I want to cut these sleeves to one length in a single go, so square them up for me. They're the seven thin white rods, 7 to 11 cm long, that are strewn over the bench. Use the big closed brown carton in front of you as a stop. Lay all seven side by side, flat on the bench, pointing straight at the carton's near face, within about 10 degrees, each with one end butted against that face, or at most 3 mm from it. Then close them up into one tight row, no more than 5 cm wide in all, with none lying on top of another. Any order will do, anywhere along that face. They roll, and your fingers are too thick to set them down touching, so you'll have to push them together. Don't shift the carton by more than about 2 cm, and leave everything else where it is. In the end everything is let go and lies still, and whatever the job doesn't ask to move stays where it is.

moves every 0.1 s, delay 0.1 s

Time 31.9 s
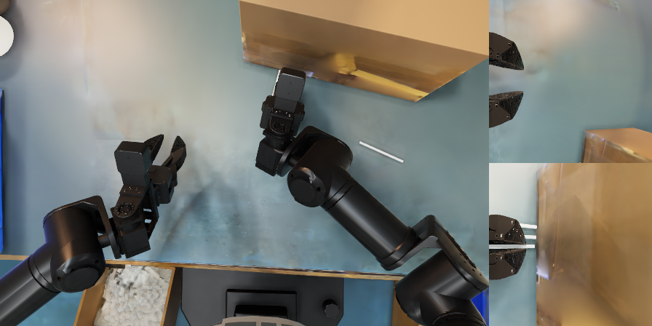C586 R516717308517572567597500475004e567653206 L451700273507572569600500491029e382633177

R497501500500500500508
R498501499
R499501501
R500501503
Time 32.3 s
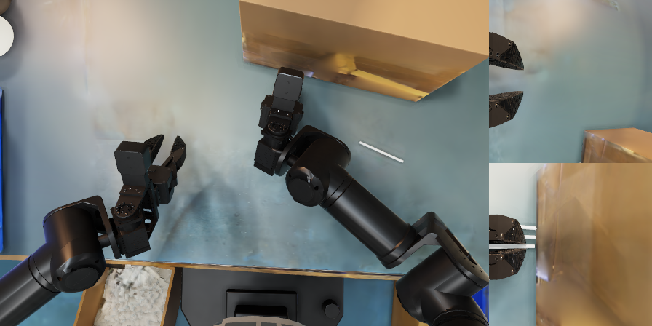C586 R516717308517572568597500475004e568653208 L451700273507572569600500491029e382633177

R500501504e504495507
R500501503e504495508
R500500502500499500514
R500500502500499500506
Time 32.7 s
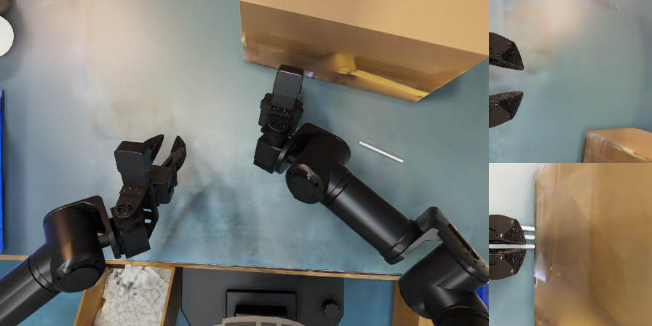C586 R516717309517572567597500475006e568652209 L451700273507572569600500491029e382633177

R500497501
R499493500
R502488495500496500500
R504485491500493501500
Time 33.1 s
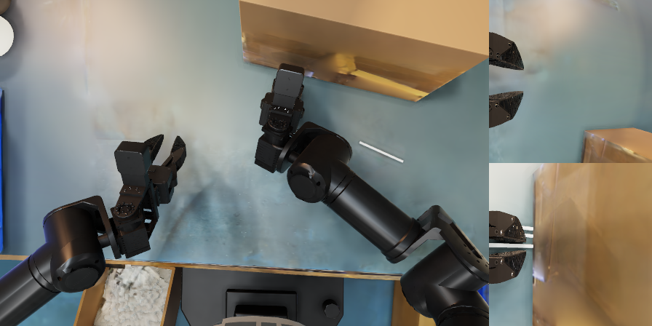C586 R516715308515572567598500478011e573651209 L451700273507572569600500491029e382633177

R514485485501488500507
R520486479501484500507
R517492484500489500505
R517494483500489500509
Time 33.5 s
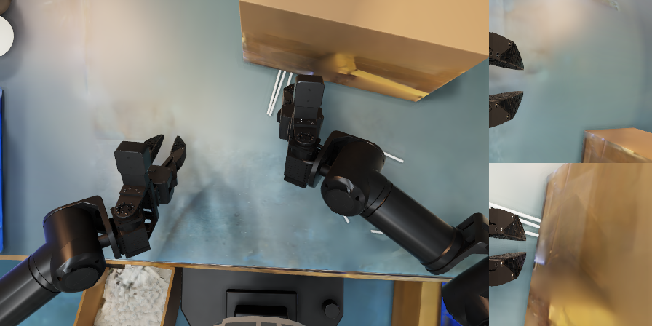C586 R523710302505572569600499494016e588647205 L451700273507572569600500491029e382633177

R519493479500485501508
R524496482500489499506
R522497483500489499510
R522496480500485500508
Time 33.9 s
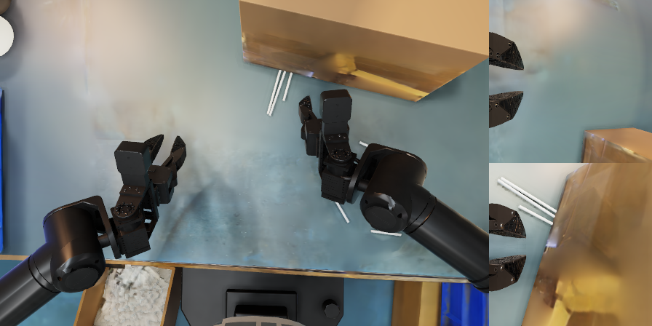C586 R529708295490572569599501513025e602640199 L451700273507572569600500491029e382633177

R525498483500488499506
R523499482500488500500
R524499479500485500500
R525500483500489499500
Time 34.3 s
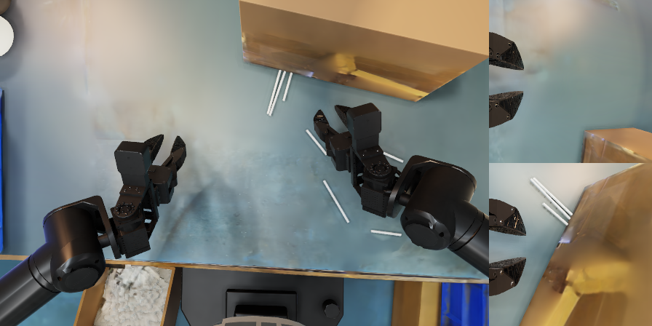C586 R540707287477572566595501532031e615630193 L451700273507572569600500491029e382633177

R523501483500488499500
R524502479500485500500
R525503484500489499500
R520504485500488499500
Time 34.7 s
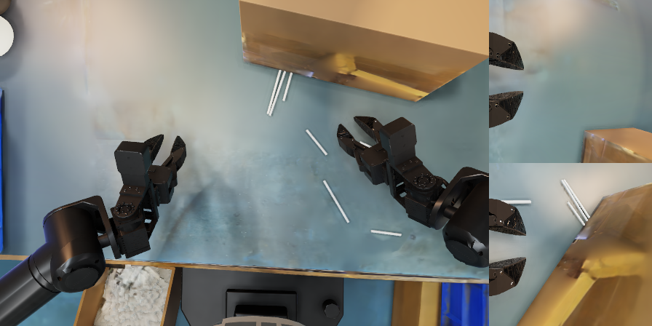C586 R550708281467572561588500547031e623619188 L451700273507572569600500491029e382633177

R518504483500484500500
R519505489499490498500
R515506491499489499500
R511504489500485500500
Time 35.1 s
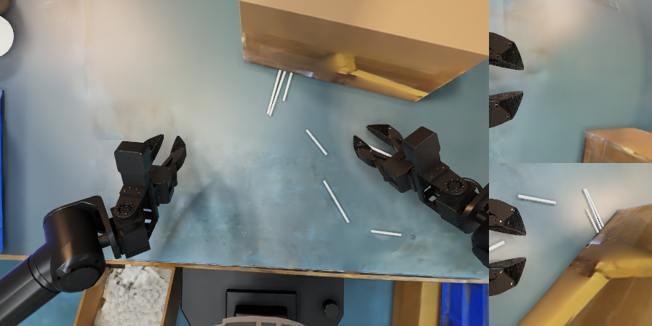C586 R553708275454571553577502564031e627612185 L451700273507572569600500491029e382633177

R515505493500491498500
R510505495500490499500
R507504494500486500500
R510505496500489499500
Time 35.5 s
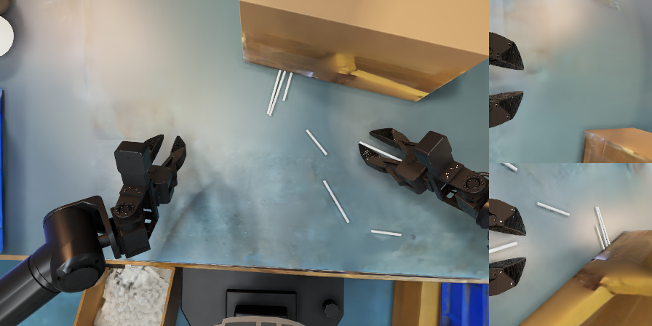C586 R558710272446572544564501577031e627610184 L451700273507572569600500491029e382633177

R508504497500490500500e499505498
R505504497500489500500
R505504499500491500500
R504502500501493500500
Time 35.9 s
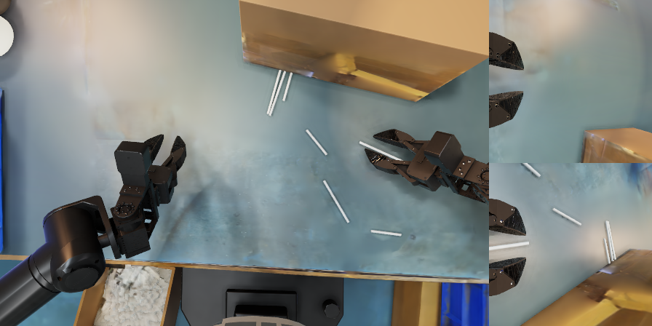C586 R560712270440572536552501585031e627612184 L451700273507572569600500491029e382633177

R503503500501494500500
R502505499500494500500
R501505499500494499500
R501503500500496499500
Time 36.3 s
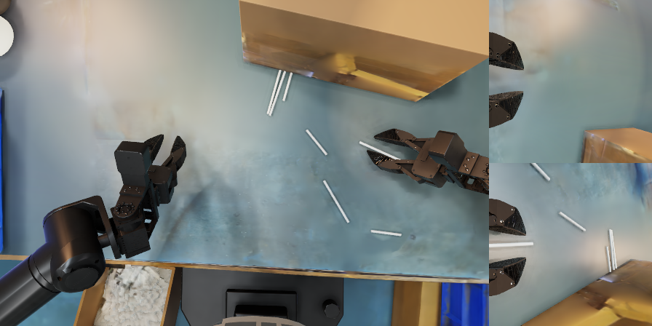C586 R561714270438572531545500589031e626613185 L451700273507572569600500491029e382633177

hold
hold
hold
hold
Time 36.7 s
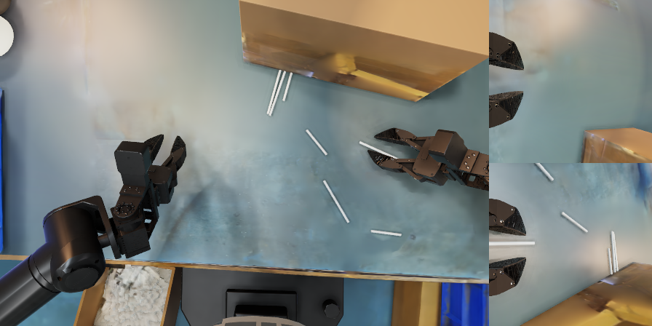C586 R561714270438572530544500590031e626614186 L451700273507572569600500491029e382633177

R498505498500498500491
R498509496500497500491
R499510497500499500486
R500509499500500500490
R500506499500500500478
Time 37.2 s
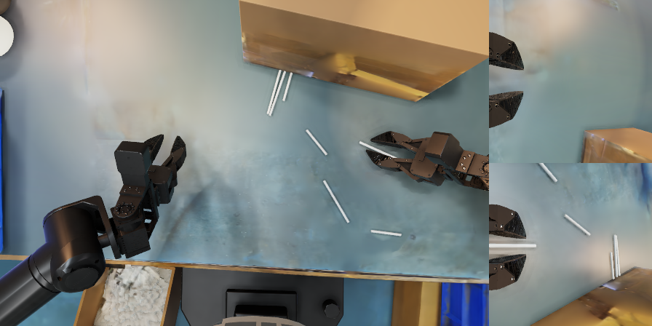C586 R561717270437572529541499591018e625616186 L451700273507572569600500491029e382633177

R500503499499500500482
R501502498499500500490
R501501498
R497493501500504500500
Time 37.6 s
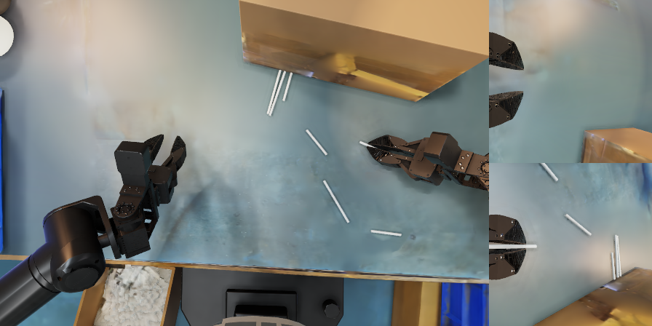C586 R561717270437572529541500591004e625616186 L451700273507572569600500491029e382633177

R494484503500507500500
R482480510500510500496
R474481517500513500496
R470482515501511502496
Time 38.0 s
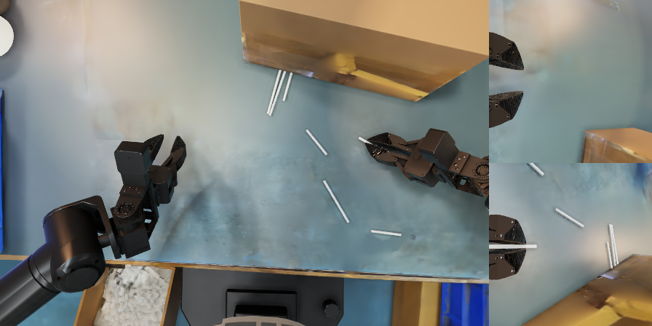C586 R556712273443573537555500583004e625615186 L451700273507572569600500491029e382633177

R470486517501511501496
R470491519500512500496
R465489520501511502496
R467492521501512501496
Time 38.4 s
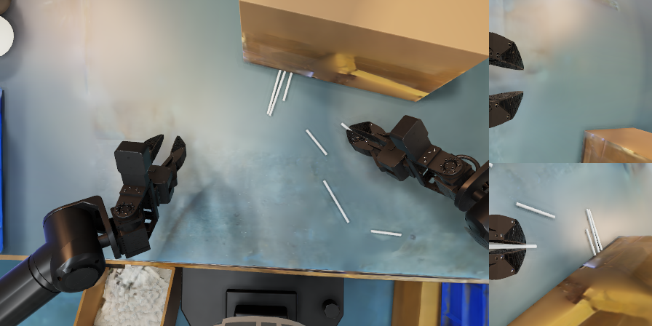C586 R545709280450573547569500573004e622621189 L451700273507572569600500491029e382633177

R468495521501514501496e478532509
R470494517501511502496e479529507
R472497516500513502496
R473500520500517500496
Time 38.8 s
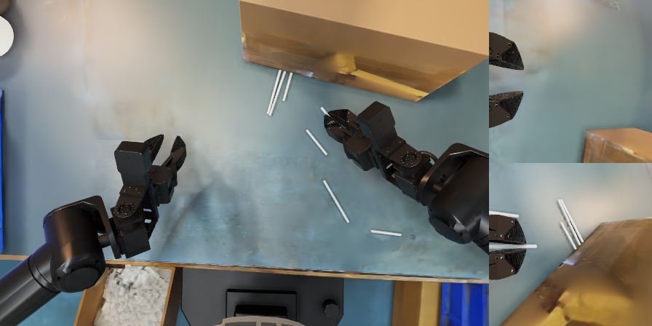C586 R535708288460572557582499558004e613632193 L451700273507572569600500491029e382633177

R471501519500519501496
R475501518500519501496
R480504515500519501496
R482504513500518501496
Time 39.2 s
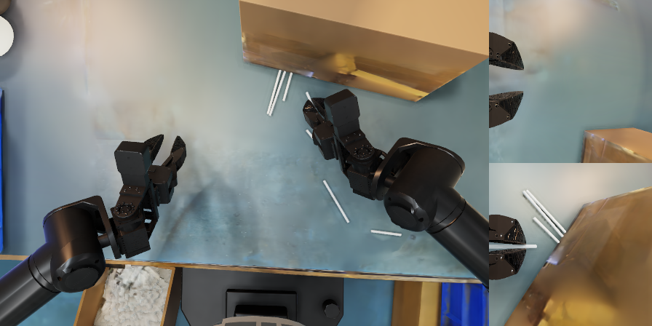C586 R525709296478572566594499533004e599644197 L451700273507572569600500491029e382633177

R486505511499519501496
R488505510500518501496e458524496
R492504505500511501496e473515495
R495505504499511501496
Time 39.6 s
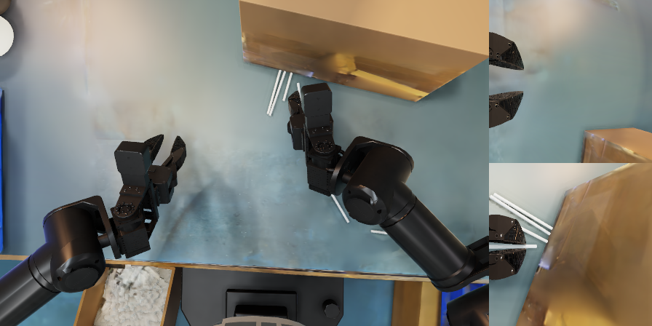C586 R519711299492572569599500512004e584652197 L451700273507572569600500491029e382633177

R499504508500515500496
R494502505500511501496
R497504503499510501496
R502503505500512500496
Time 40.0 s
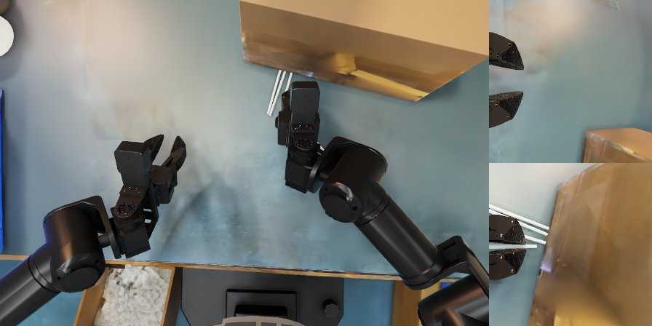C586 R519712302504572569600500494004e575656197 L451700273507572569600500491029e382633177

R499504504500512500496
R499504502500508500496
R500503502500506500496
R502504503500507500496
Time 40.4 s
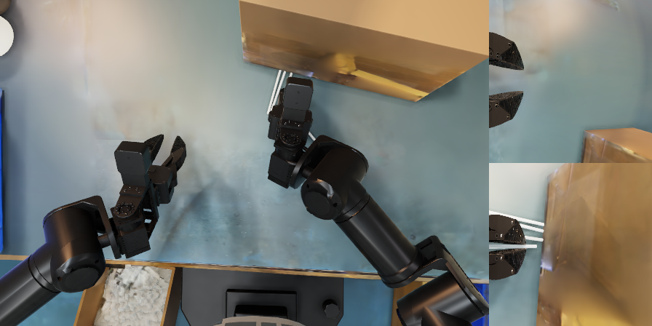C586 R519714303513572568598500481004e569657197 L451700273507572569600500491029e382633177

R501504503500507501496e495498508
R501502502500504500496e501497508
R501500502
hold
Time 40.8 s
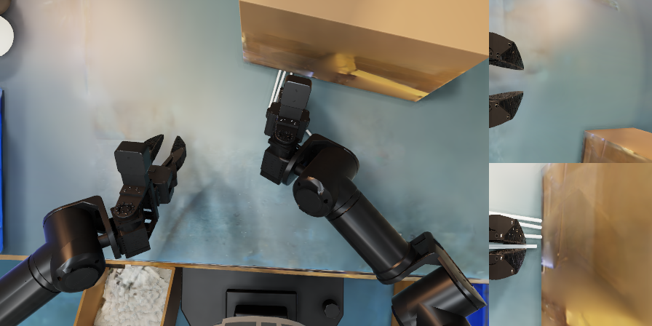C586 R519715304517572568597500475004e567657199 L451700273507572569600500491029e382633177

hold
hold
R501504504
R502508507
R501507505
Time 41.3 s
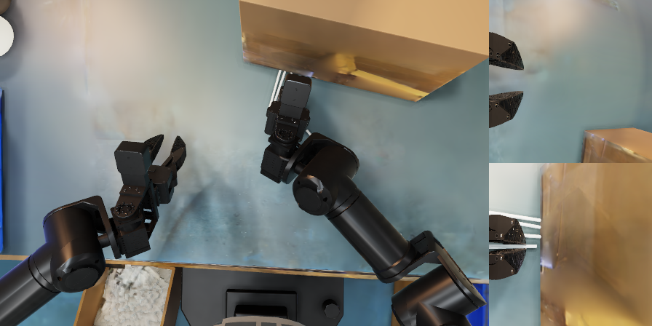C586 R519716305517572567597500475004e567656200 L451700273507572569600500491029e382633177

R500504503
R496502502e504496509
R495501500e505495510
R495501499
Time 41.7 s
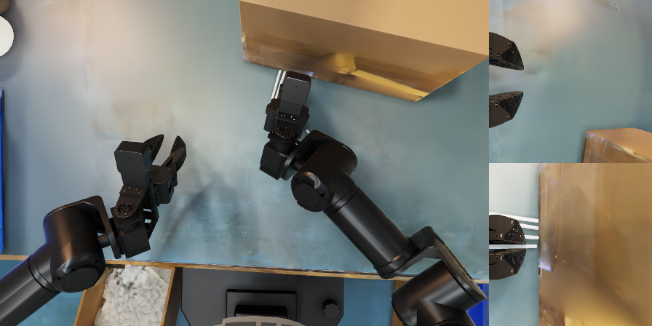C586 R518717306517572568597500475004e567656202 L451700273507572569600500491029e382633177

R494501499
R496501499499499500508
R497501499
R499501501
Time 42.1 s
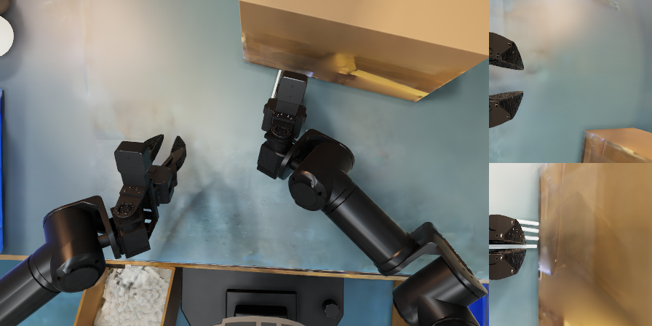C586 R517717306517572568597500475004e567655204 L451700273507572569600500491029e382633177

R499501504e504495509
R500502504e505494510
R500501504
R500501503500499501514
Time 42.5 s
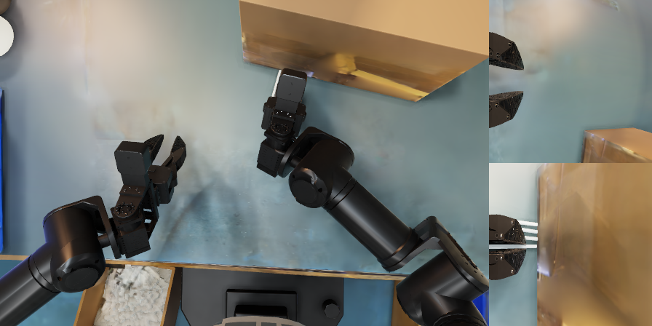C586 R518717307517572567597500475004e568654205 L451700273507572569600500491029e382633177

R499500501500500501506
R499497501
R499493500
R501489494500496500500e517496502
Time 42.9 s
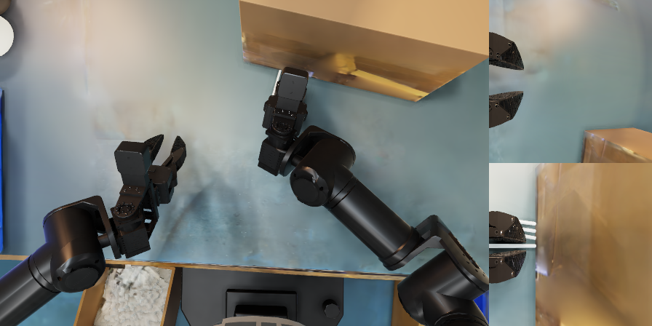C586 R517716307517572567597500475010e571653205 L451700273507572569600500491029e382633177

R504486488501492500500e528495498
R511487479501488499507
R512490470500485500507
R513494474500488500506
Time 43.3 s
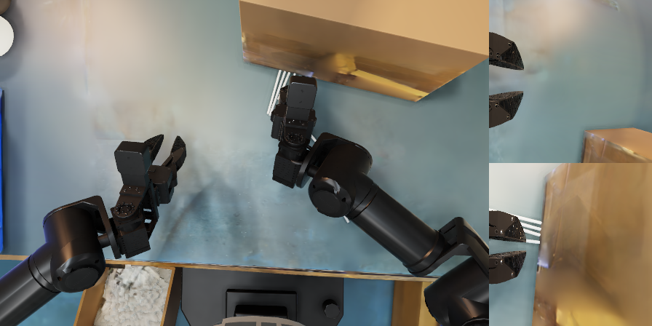C586 R521711300507572569600500490015e582650203 L451700273507572569600500491029e382633177

R513495474500488500510
R513495470499486500508
R517497472499487499506
R516496472500487500509e535483478
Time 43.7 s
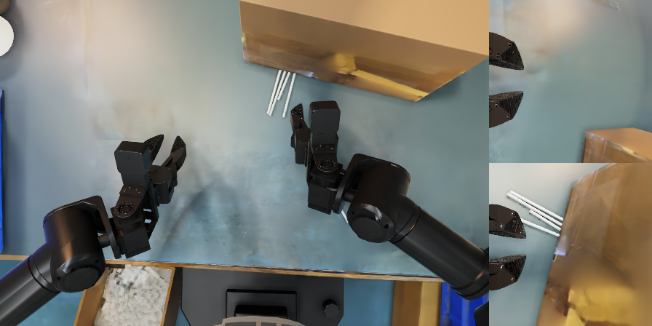C586 R527709290494572569600500508023e598645196 L451700273507572569600500491029e382633177

R517497469500486500508e536480476
R518498472500488500506
R518497473500488500500
R518496471500486500500
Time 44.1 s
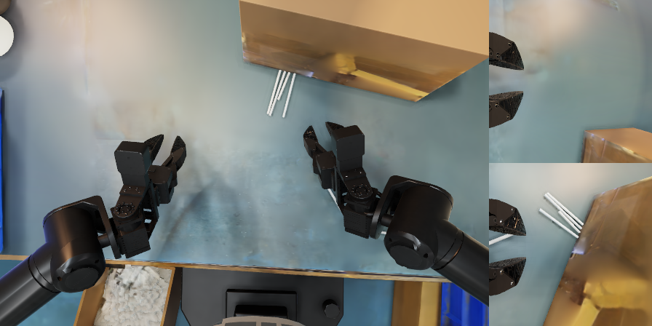C586 R532708278480572567596501527031e612635188 L451700273507572569600500491029e382633177

R519498473500488499500
R518499472500488499500
R518500468500486500500
R519501471500488499500
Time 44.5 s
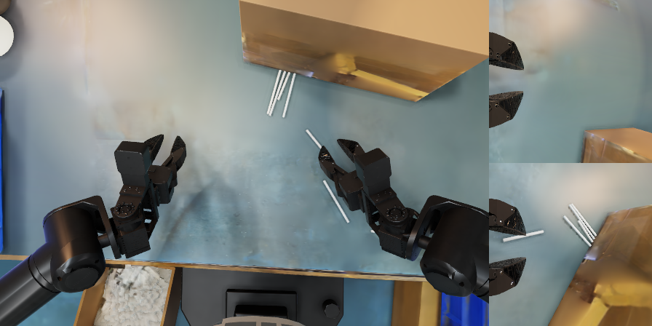C586 R540707267468571563589501545031e622622182 L451700273507572569600500491029e382633177

R518502470500488499500
R517501468500486500500
R519503470499487499500
R519503470499487499500
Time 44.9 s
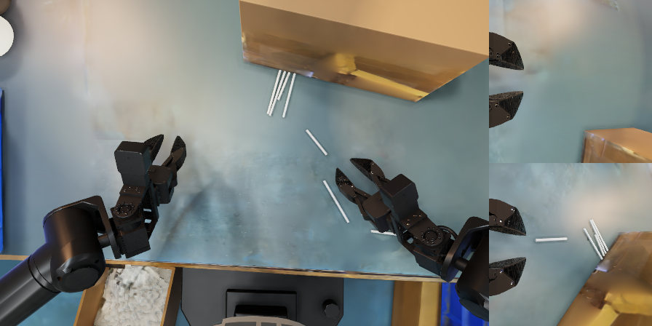C586 R546707255458571556580500560031e629608178 L451700273507572569600500491029e382633177

R520503469499486499500
R522506471499488498500
R521505471499488499500
R521505468499487499500
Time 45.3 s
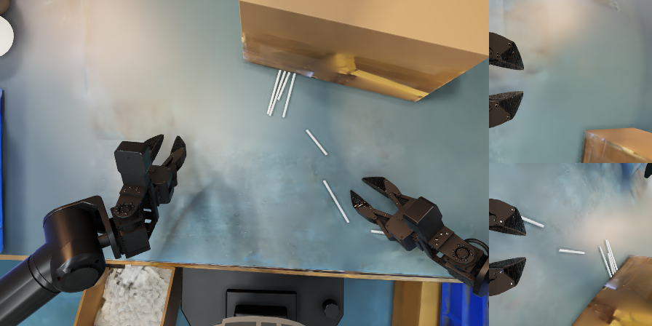C586 R552707244447571547567500574031e631597176 L451700273507572569600500491029e382633177

R522506471499488498500
R520507471499487499500
R519506472500485500500
R517507478499489499500
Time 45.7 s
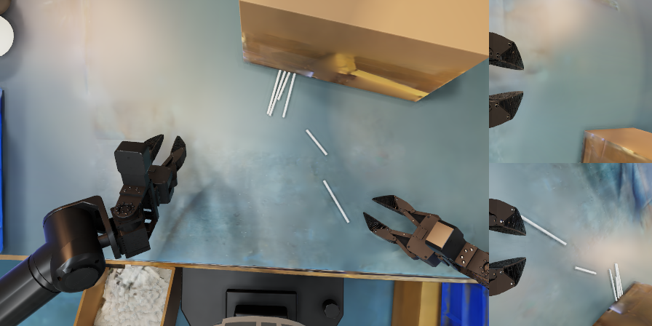C586 R560708233439571536550500586031e632591175 L451700273507572569600500491029e382633177

R514506482499489499500
R510504484500487499500
R512506486500489499500
R509505489500489500500
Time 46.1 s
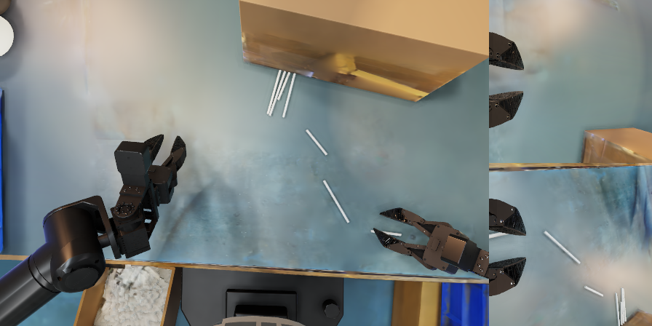C586 R564710226435572525536500593031e632590175 L451700273507572569600500491029e382633177

R507505491500489499500
R506504495500490499500
R504502498501492500500
R503501500501496500500
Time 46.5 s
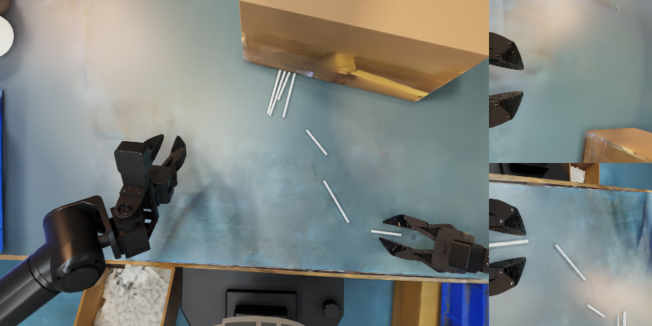C586 R566712222432572515522501598031e632592175 L451700273507572569600500491029e382633177

R502502500500497500500
R501503499500495500500
R501504499501495500500
R502504499501495500500
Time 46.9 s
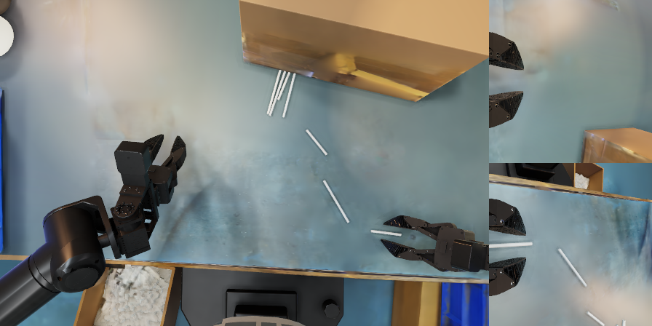C586 R567713221431572511517501599031e632594175 L451700273507572569600500491029e382633177

R502502500500497500500
R501500502
hold
hold
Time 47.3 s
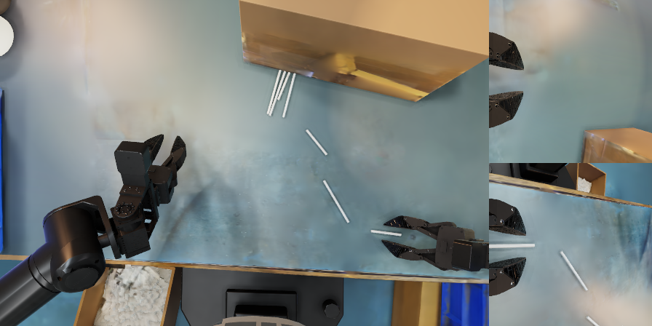C586 R567714221431572509514501599031e632596175 L451700273507572569600500491029e382633177

hold
R499505500501499500491
R499509498501497500491
R500510497500498500486
R501508500500499500490
R500504500500500500478
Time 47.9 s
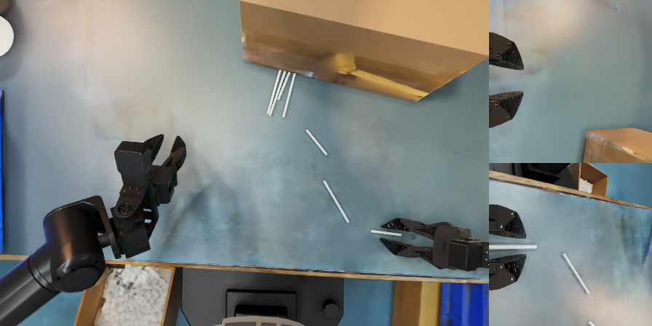C586 R567717220431572508512500599018e631598175 L451700273507572569600500491029e382633177

R500502500500500500482
R501502499500500499490
hold
R498494504500503499500
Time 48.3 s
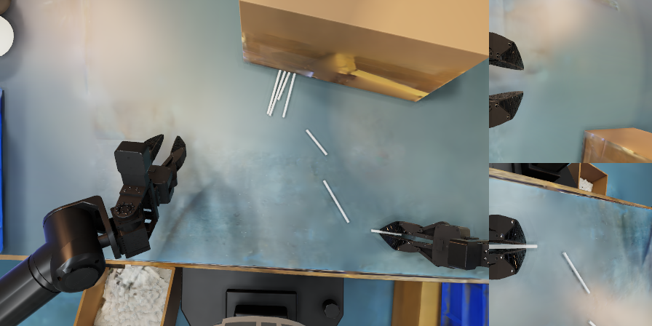C586 R567717221431572509512500599004e631598175 L451700273507572569600500491029e382633177

R495487508500507500500
R487484517499511500497
R481487523499513500497
R480487522501511501496
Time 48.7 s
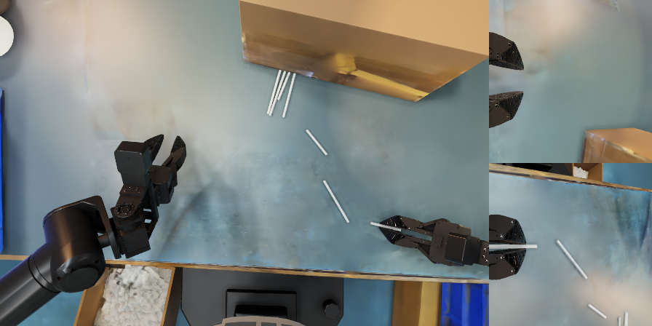C586 R563713228433572518527500596004e632595176 L451700273507572569600500491029e382633177

R481490524501511501496
R480493527500512500496
R477491529500512501496
R477492529500512501496
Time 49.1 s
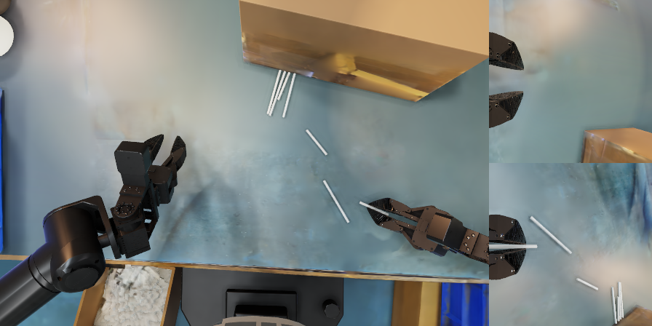C586 R557710238438572530544501590004e632596176 L451700273507572569600500491029e382633177

R478494531501513500496
R476494530501512501496
R476494529501512501496
R477496531501513501496
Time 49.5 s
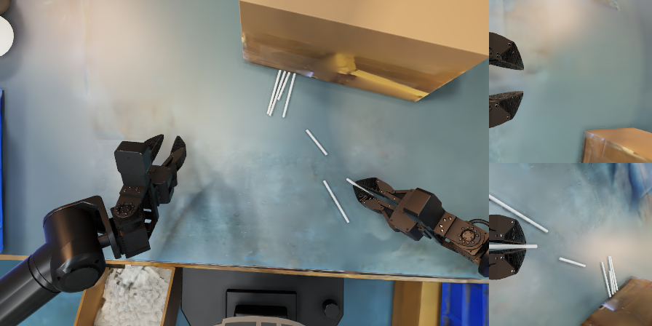C586 R549709251445573541560500580004e630604178 L451700273507572569600500491029e382633177

R477495529501512501496
R478496530501512501496
R477496532501512501496
R478497531500512501496
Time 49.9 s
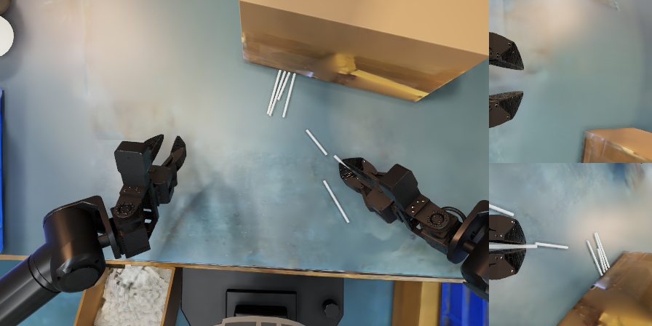C586 R541709263454572551574500567004e626616181 L451700273507572569600500491029e382633177

R480498531500512501496e479539507
R480499532501513500496e475541507
R480499530501513501496
R480501530500513501496
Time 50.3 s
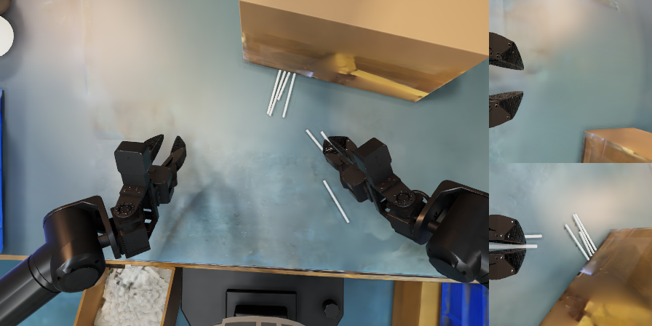C586 R533709275463572559585500553004e616630185 L451700273507572569600500491029e382633177

R482501533500514500496
R481501529500512500496
R482502529501514501496
R484504529500517501496
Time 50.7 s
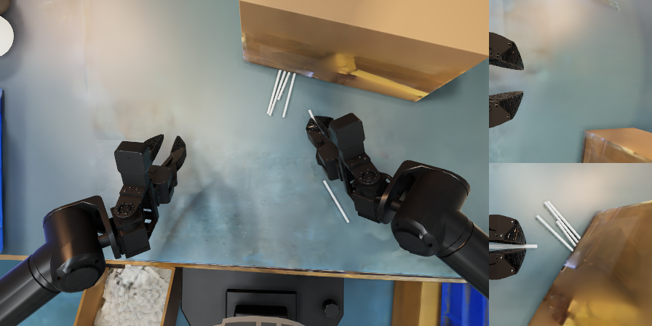C586 R528710287477572566594499534004e604642190 L451700273507572569600500491029e382633177

R488503517499511501496e469521505
R490502516500511500496e468519502
R494504519500516499496
R490504511500511501496
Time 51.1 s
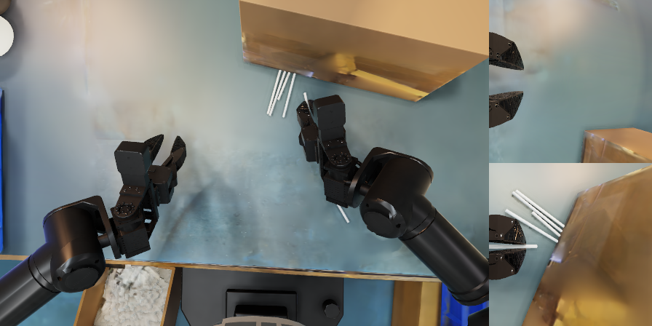C586 R523711295490572569599500515004e591651193 L451700273507572569600500491029e382633177

R494503510500511501496
R498504512500514499496
R493504509500512500496
R496503507500511500496
